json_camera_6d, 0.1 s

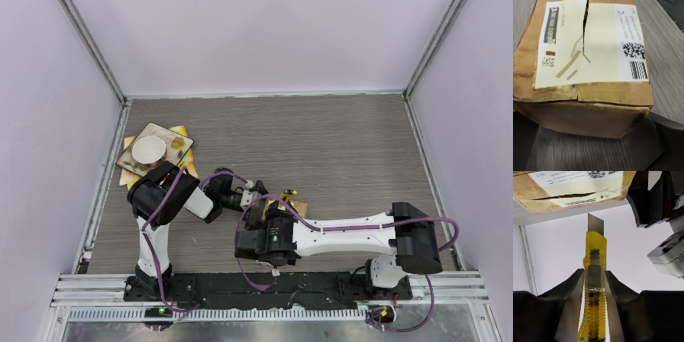R 69 92 845, 7 -29 96, -97 -24 0, 24. L 47 135 989, 97 25 2, -22 89 -40, 81. Camera 956, -3 -51 -86
{"right": {"position": [0.069, 0.092, 0.845], "rotation": [-0.232, 0.927, 0.295, -0.970, -0.244, 0.001], "gripper": 0.024}, "left": {"position": [0.047, 0.135, 0.989], "rotation": [0.121, -0.383, -0.916, -0.221, 0.889, -0.401], "gripper": 0.081}}

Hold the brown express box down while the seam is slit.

{"right": {"position": [0.071, 0.093, 0.845], "rotation": [-0.232, 0.926, 0.298, -0.970, -0.244, 0.002], "gripper": 0.000}, "left": {"position": [0.047, 0.135, 0.989], "rotation": [0.121, -0.383, -0.916, -0.221, 0.889, -0.401], "gripper": 0.071}}
